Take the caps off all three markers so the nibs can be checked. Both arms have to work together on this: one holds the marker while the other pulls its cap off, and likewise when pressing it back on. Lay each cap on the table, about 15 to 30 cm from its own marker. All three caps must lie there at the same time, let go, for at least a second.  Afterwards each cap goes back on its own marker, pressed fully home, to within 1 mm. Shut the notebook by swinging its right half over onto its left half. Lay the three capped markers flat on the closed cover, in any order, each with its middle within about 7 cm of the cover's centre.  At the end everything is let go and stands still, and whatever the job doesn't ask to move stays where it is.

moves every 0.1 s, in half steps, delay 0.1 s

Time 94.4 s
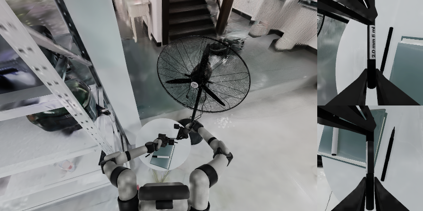C550 R531777383441576473506537593012e582699317 L510777385551570551495561421018e419713312

R487496500 L509496498
R477494500 L516492494
R482496499 L512496495
R490498499 L509496497
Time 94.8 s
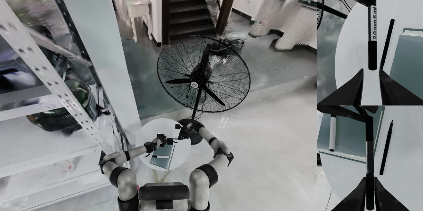C550 R533777383441577473507537593013e583698317 L507778386549570552495561421024e419713312

R496498501 L497494495
L483492495
R506500495502500501490 L449488489498500499500
R515502490504500501490 L415490485494496498500
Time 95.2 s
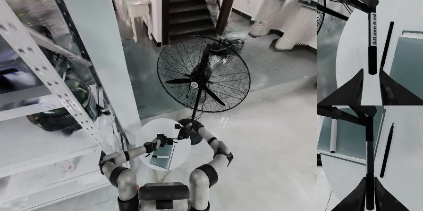C550 R531777383441576473506537593013e584698316 L505777384551570551495561421024e416711309

R488508469515500500490 L396502465478476491500
R458518450521500498490 L394516442463460483500
R421520427526500497490 L402530417452454480500
R410518423532500497490 L399538412448452478500
